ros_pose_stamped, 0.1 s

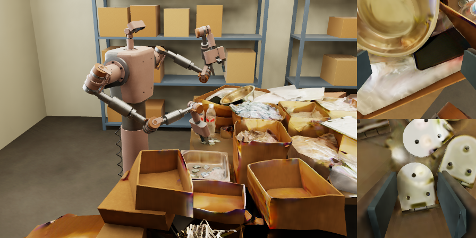R 450 119 17, 23 34 -91, 82 -57 -1, 34. L 458 391 420, 28 2 -96, -67 -72 -21, 78. Camera 944 -1737 868, -32 88 -34, 94 34 0
right_pose: {position: {x: 0.4499, y: 0.1192, z: 0.0166}, orientation: {x: -0.867, y: -0.453, z: -0.184, w: 0.100}}
right_gripper: {position: 0.0338}
left_pose: {position: {x: 0.4583, y: 0.3912, z: 0.4197}, orientation: {x: -0.918, y: 0.372, z: -0.125, w: 0.062}}
left_gripper: {position: 0.0780}

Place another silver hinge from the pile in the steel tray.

right_pose: {position: {x: 0.4486, y: 0.1163, z: 0.0296}, orientation: {x: -0.867, y: -0.453, z: -0.182, w: 0.099}}
right_gripper: {position: 0.0000}
left_pose: {position: {x: 0.4584, y: 0.3911, z: 0.4197}, orientation: {x: -0.918, y: 0.372, z: -0.125, w: 0.062}}
